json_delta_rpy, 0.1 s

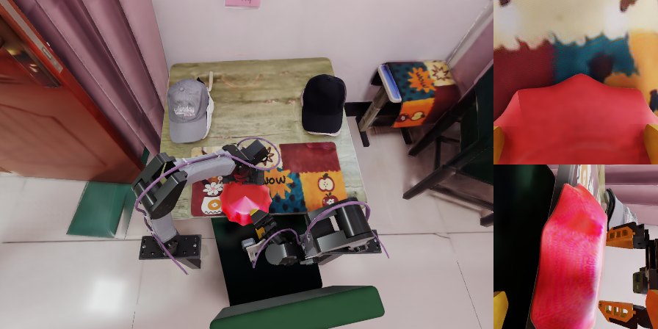R 78 12 31, 76 60 -27, 21 17 96, 92. L 232 46 41, 21 -8 -98, -9 -99 6, 92. Camera -179 30 951, 46 1 -89, -2 -100 -2

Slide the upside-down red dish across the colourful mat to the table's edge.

{"left": {"position": {"x": -4.5, "y": 1.1, "z": 0.0}, "grip": 1.00}}
